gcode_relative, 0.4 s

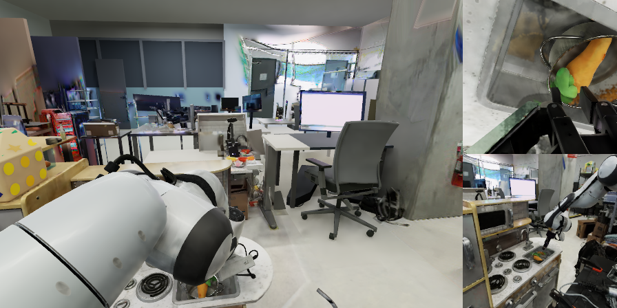R 713 -242 49, 31 19 -93, -48 88 2, 23. Camera -30 -242 744, 96 -8 -28, -9 -100 0

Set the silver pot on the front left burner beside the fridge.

G91 G1 X0.4 Y-3.9 Z-3.8 A0.0 B0.0 C0.0 S22.3
